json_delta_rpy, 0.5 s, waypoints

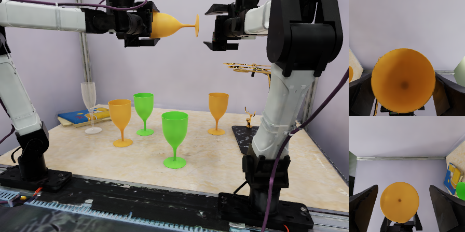R 411 -133 423, 89 45 -1, -1 -1 -100, 87. L 357 50 431, 100 0 0, 0 1 100, 82. Camera -473 -203 403, 92 20 -33, 22 -98 0

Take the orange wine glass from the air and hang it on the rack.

{"right": {"position": {"x": -1.3, "y": 4.8, "z": 0.4}, "rotation": {"roll": 0.5, "pitch": -0.3, "yaw": 0.5}}, "left": {"position": {"x": 1.8, "y": -2.4, "z": -5.2}, "rotation": {"roll": 0.8, "pitch": 0.6, "yaw": -0.5}, "grip": 0.82}}
